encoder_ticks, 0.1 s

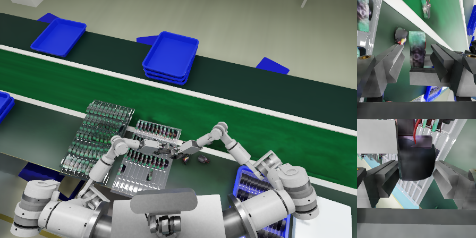R joints 127 -80 -111 -82 60 82 40, 351 -21 151, -4 64 -77, 5 -77 -64, 46. L joints 64 102 -72 -90 -39 75 -48, 384 3 169, 5 -76 -64, 5 -64 76, 38. Camera -84 -30 1399, 49 -2 -87, -5 -100 0
3490,1136,784,1115,2726,2982,2505,46,2781,3203,1233,1024,1610,2900,1503,38

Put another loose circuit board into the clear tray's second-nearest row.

3490,1136,784,1115,2726,2982,2505,40,2781,3203,1233,1024,1610,2900,1503,32
